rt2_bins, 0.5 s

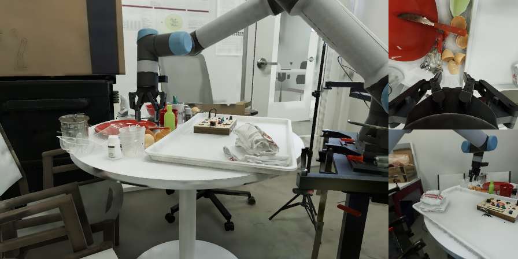R 758 113 103, -7 21 -98, -100 -8 6, 59. Camera 264 986 320, 33 -91 -25, -94 -34 1

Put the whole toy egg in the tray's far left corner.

0 127 130 122 123 128 126 79
